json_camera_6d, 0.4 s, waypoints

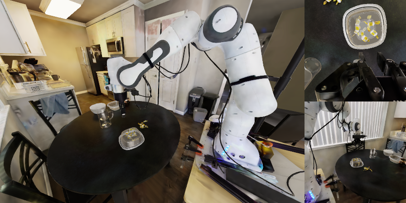R -194 87 629, -2 90 44, 38 42 -83, 30. Camera 573, 1 -91 -41
{"arm": {"position": [-0.194, 0.087, 0.629], "rotation": [0.924, -0.149, 0.351, 0.381, 0.416, -0.826], "gripper": 0.030}}

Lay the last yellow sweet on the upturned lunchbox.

{"arm": {"position": [-0.188, 0.091, 0.624], "rotation": [0.926, -0.153, 0.344, 0.377, 0.381, -0.844], "gripper": 0.031}}
